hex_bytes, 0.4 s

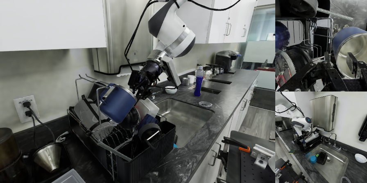R -25 199 462, -54 64 -54, -45 -77 -46, 36. Camera 472, 0 34 94, 100 1 0

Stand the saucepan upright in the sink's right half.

84A71B4D78BC814810884
